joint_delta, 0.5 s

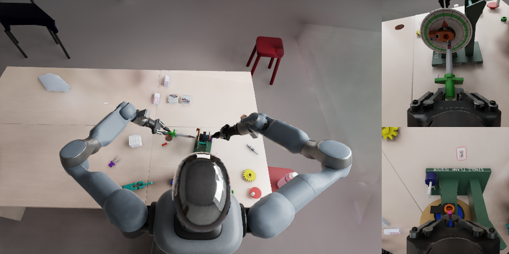R joints 38 35 -91 94 -117 9 39, 493 -100 145, 12 70 -71, -98 17 0, 6. L joints -17 -39 64 -71 -40 -8 64, 526 148 112, -3 -71 -70, -98 16 -13, 18. Camera -116 27 1247, 52 0 -85, 2 -100 1

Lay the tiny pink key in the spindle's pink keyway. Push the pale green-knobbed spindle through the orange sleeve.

R500500500500500500500494 L498489497507500498497482
